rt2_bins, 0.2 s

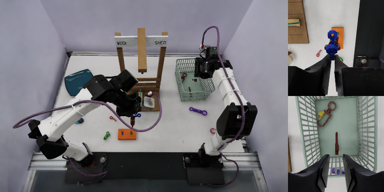R 425 -298 203, 63 1 -78, 2 -100 0, 25. L 149 67 270, 1 -47 -88, -100 -2 0, 6. Camera -165 14 956, 51 -1 -86, 0 -100 1

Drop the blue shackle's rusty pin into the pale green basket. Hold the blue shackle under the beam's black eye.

0 128 130 130 130 126 130 168 128 128 128 128 128 128 255
